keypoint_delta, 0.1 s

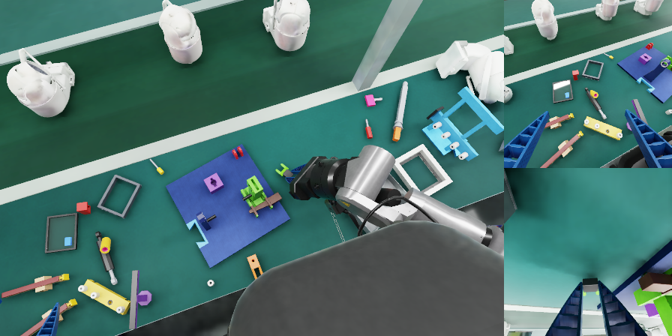R 102 852 281, -37 87 32, -66 0 -75, 19. L -393 641 -32, 7 59 81, 100 -2 -7, 101. Camera 878, 0 94 33, 100 0 0

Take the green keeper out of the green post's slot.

R500503499487499486513499515
